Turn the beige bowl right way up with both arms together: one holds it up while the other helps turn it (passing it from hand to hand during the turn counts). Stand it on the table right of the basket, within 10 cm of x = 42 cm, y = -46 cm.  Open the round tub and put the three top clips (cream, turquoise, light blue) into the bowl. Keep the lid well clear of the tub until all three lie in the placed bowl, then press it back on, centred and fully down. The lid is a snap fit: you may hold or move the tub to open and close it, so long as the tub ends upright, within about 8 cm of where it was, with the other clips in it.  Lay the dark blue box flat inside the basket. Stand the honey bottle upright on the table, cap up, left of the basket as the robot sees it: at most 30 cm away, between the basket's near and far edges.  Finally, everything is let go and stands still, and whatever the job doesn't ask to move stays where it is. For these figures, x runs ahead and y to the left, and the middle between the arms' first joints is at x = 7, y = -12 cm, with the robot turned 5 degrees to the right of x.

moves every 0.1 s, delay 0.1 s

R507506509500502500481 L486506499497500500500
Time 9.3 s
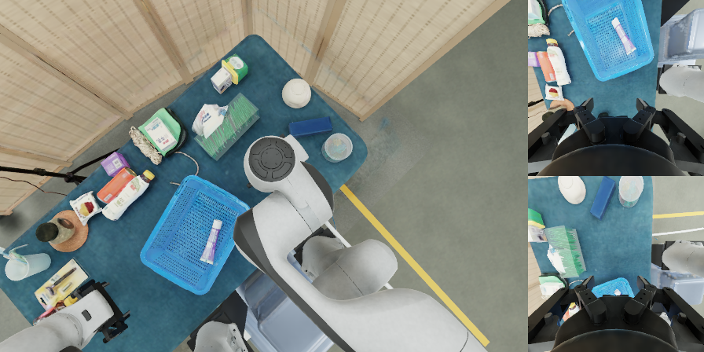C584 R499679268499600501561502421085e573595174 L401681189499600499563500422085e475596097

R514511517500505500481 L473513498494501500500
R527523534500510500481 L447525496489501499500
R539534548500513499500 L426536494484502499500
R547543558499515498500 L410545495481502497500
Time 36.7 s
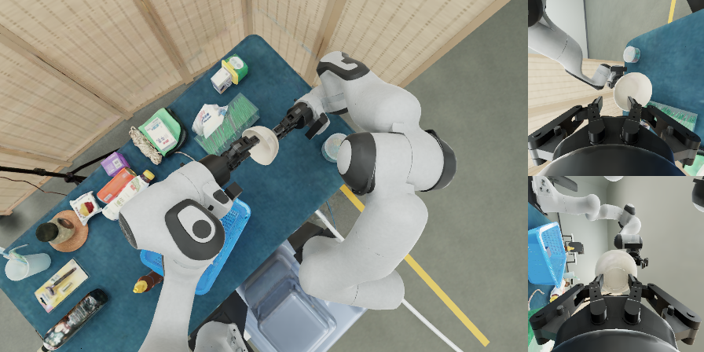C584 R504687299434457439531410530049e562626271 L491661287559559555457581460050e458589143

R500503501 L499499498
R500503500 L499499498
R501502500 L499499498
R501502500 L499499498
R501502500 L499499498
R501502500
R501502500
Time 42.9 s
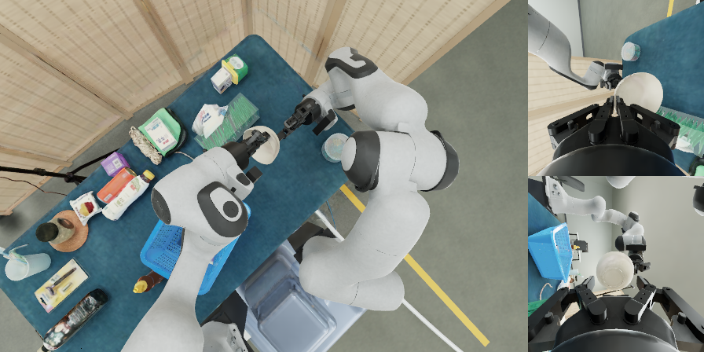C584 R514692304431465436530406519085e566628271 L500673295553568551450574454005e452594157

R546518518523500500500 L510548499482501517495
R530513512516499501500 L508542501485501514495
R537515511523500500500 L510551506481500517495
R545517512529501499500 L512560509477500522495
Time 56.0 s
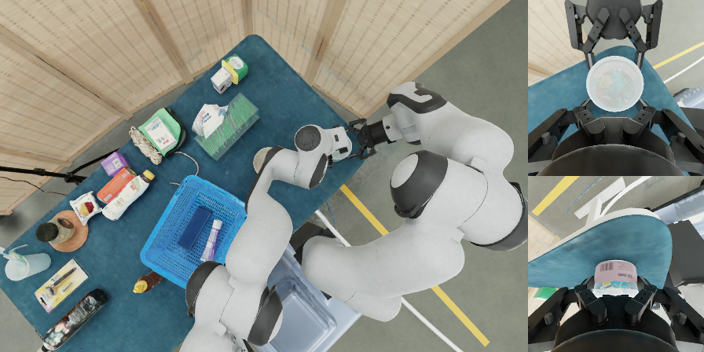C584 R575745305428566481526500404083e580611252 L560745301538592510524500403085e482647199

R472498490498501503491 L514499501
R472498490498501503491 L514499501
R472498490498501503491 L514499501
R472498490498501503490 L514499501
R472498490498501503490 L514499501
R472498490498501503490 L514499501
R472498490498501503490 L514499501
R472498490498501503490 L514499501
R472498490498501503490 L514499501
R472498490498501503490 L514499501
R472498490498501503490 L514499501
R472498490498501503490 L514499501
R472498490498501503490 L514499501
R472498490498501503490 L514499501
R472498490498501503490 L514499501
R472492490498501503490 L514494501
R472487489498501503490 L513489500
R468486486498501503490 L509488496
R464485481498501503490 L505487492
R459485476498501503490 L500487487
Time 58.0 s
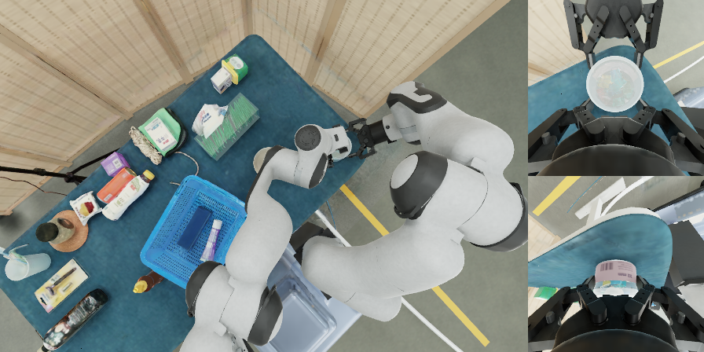C584 R574745305428567481527501404081e579610251 L560745302538592510524500403085e481646199

R455486471498501504490 L496487482
R453486469498501504490 L494488480
R453487468498501505490 L494488479501499497500
R458490472498501505490 L500491482501499497500
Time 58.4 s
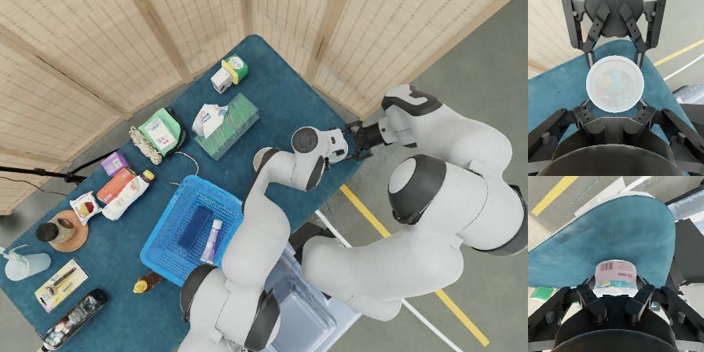C584 R570745302429568481527501404081e578608250 L555745298536593509525500403085e480642198

R463494475497501505490 L505495486501499496500
R468495479498501505490 L510496490502499495500
R471496482498501504490 L512498493502499495500
R471497483498501504490 L513499494501500495500
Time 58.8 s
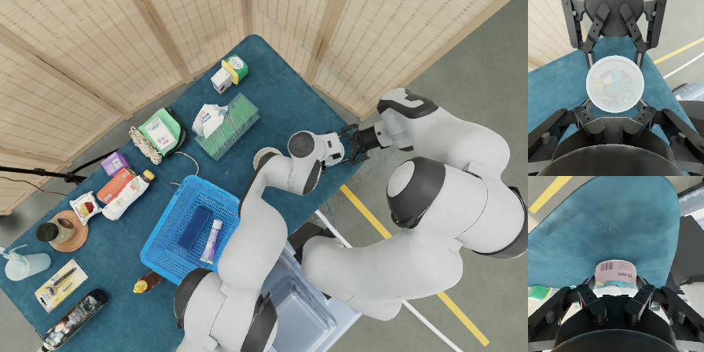C584 R568745300429567481527501404081e577607249 L553745296535593509525500403085e478639197

R471499483498501504490 L513500494501500495500
R471499483498501504490 L513500494501500495500
R471499483498501504490 L513500494501500495500
R475498484498501504490 L511499494501500495500
R478497485498501504490 L509499494501500495500
R481497486498501504514 L507499494501500495500
R485497488498501504500 L506499493501500496500
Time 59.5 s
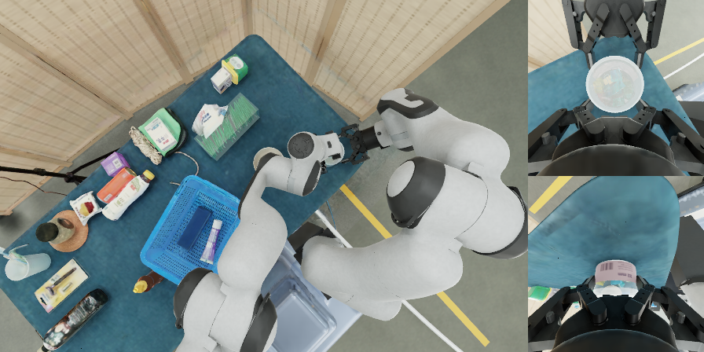C584 R568745300429567481527501404081e577607249 L553745296536593510525500403085e478639197

R489497489498501504500 L504499493501500496500
R493497491498501504500 L502499493500500496500
R496497492498501504500 L500499493500500496500
R498497493498501504500 L498499493500500496500
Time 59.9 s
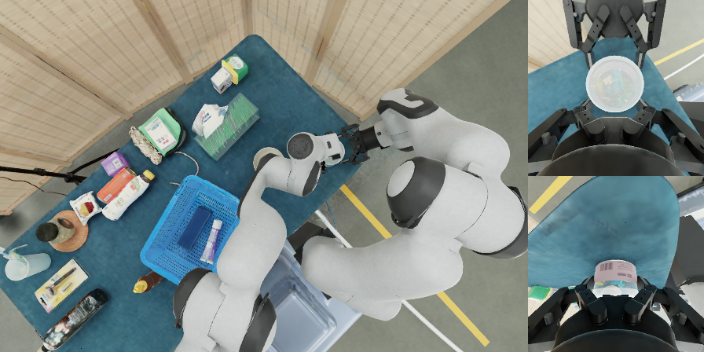C584 R568745300429567481526501404085e577607249 L553745296536593510525501403085e478639197

R505497495498501504500 L488496490500500497500
R512497497498501504500 L477493487500500497500
R520497497498505504500 L476491487499501503500
R526497497498508504500 L478490488497502508500
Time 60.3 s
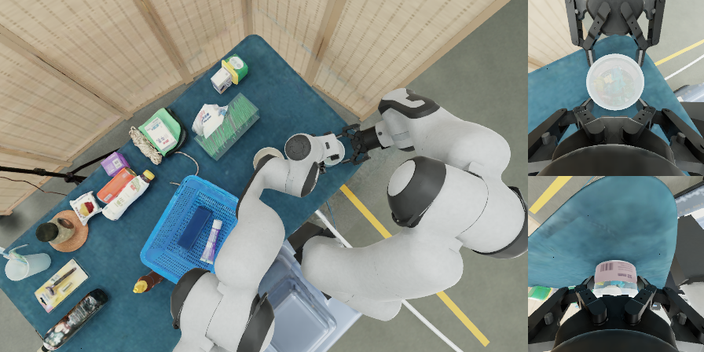C584 R569745300428567481526500403085e577607249 L552745296537592511525501403085e477638197

R520497497498507504500 L484488489495503514500
R511496498499505504500 L489487490494504519500
R502496500499503503500 L493487493495503522500
R497496501499501503500 L495488497495503523500
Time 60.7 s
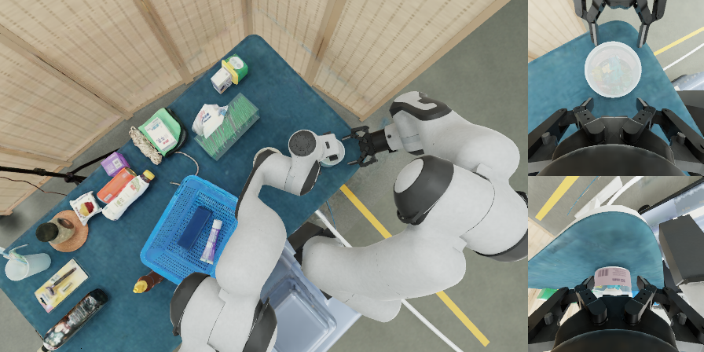C584 R576746299427566485520500402085e580608249 L547743294522597505521500402085e480636195

R496495502499501503500 L495491500496502521500
R496495502499501503500 L494494503496502519500
R497496502 L494500505498501513500
R499498502 L495504506499500507500
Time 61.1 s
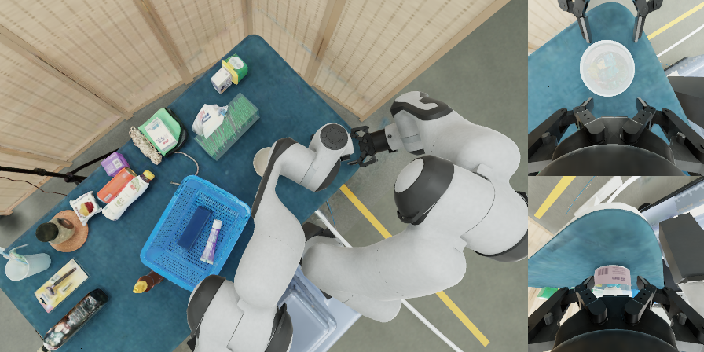C584 R575745299425565484520500402085e580608249 L547739292503600501518500402085e486639193

L495505505499499503500
L493504504
L493502502
L494500501
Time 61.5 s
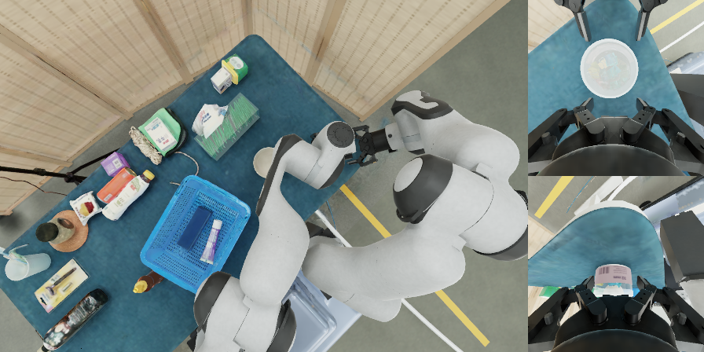C584 R575745299425564485519499402085e580609249 L546741293501600500518500402085e488642194

L496499501
L498499500
hold
hold
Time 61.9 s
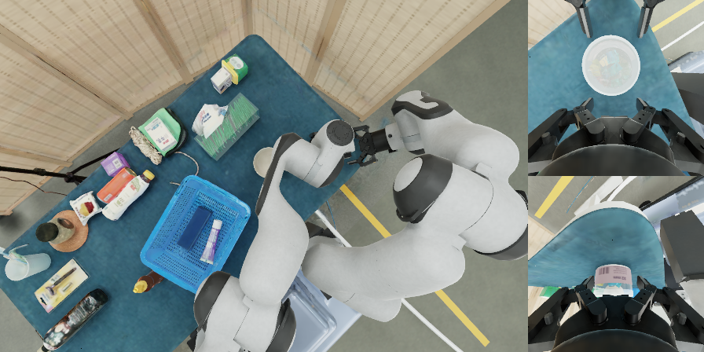C584 R575745299425564485519499402085e580609249 L545740294500600500519500402085e488642194

hold
hold
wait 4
R494500503500497500500 L505502502500498500500
R489500506501495500500 L511503504500496500500
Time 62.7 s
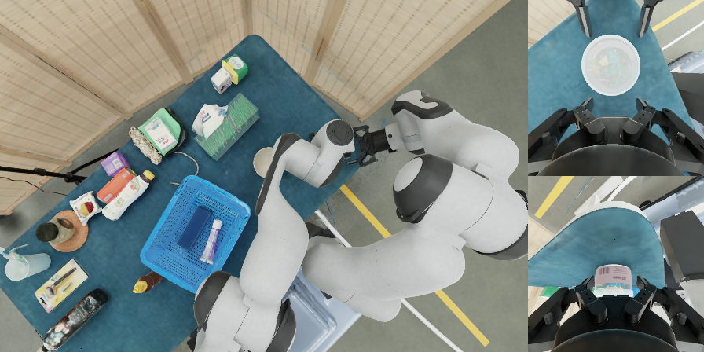C584 R575745300425564485519499402085e580609250 L545740294500600500520500402085e488643194

R487500505500495500500 L515504505500496500500
R487501503500496500500 L519505506500497500500
R488501500 L519505505
R490502498 L517504505
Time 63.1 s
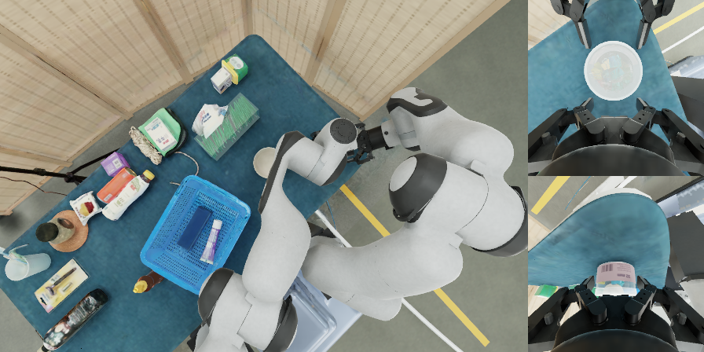C584 R571744301425564482523500403085e578609250 L549741295500600499523499403085e490647195

R493502497 L512502504
R495502497 L507501503
R496502497 L504500502
R496501497 L502499501
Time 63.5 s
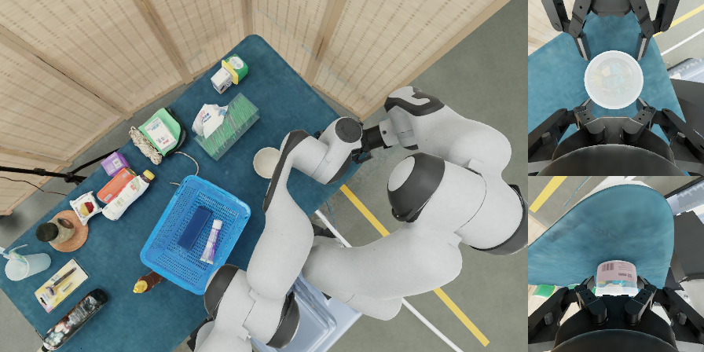C584 R570744301425564481524500403085e578609251 L551742296500600499524499403085e491651195

R496501497 L502499500
R496501497 L502499500
R497501497 L502500500
R498501498 L502500500
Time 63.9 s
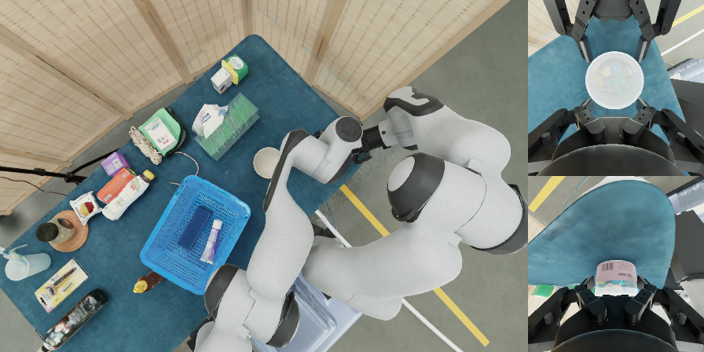C584 R569744301425563481525499403085e578609251 L552742296500600499524499403085e491652195

hold
R502500500
R502500501
R502499501
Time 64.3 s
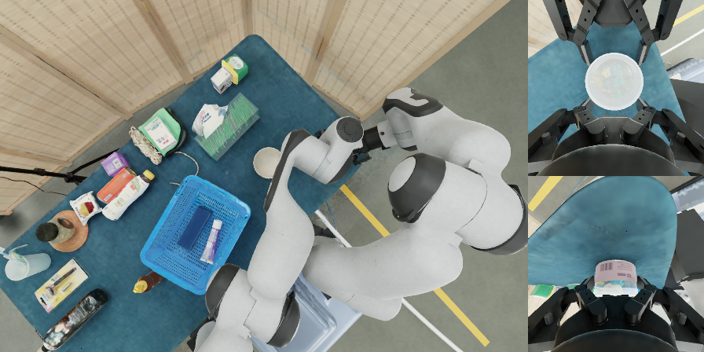C584 R569745300425563481524500403085e578609251 L552742296500600500523500403085e492652195

hold
hold
hold
hold
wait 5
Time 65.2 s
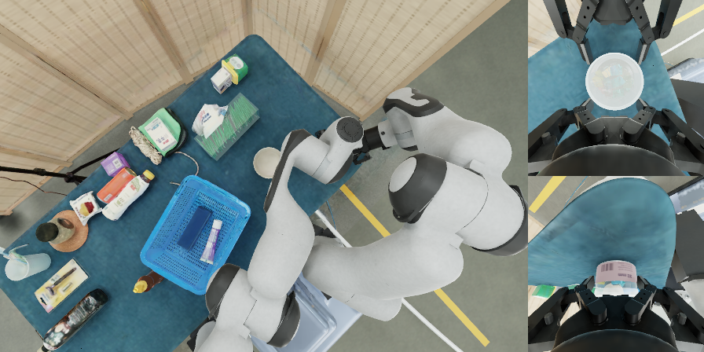C584 R569745301425564482524500403085e578609250 L552742296500600500523500403085e492652195

R498500498 L501500499
R496500497 L502500499
R494500497 L503500500
R492500498 L503500500
